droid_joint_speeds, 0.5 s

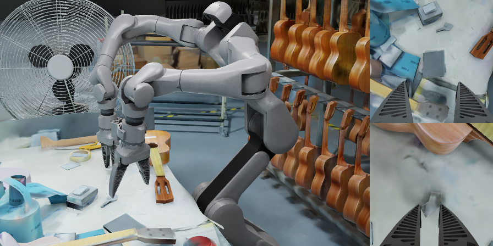R joints 54 -38 -136 -100 -42 43 31, 430 -182 34, 0 1 -100, -44 90 1, 44. L joints -37 80 90 -120 -21 58 -69, 464 311 188, 6 -16 -98, -94 -34 0, 118. Base. Camera 732 1522 853, -33 -88 -34, -94 35 0

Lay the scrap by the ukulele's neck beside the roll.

[-0.01, -0.14, 0.07, 0.19, -0.94, 0.38, -0.74, 0.64, 0.00, 0.00, 0.00, 0.00, 0.00, 0.00, 0.00, 0.01, 0.000, 0.000, 0.000]
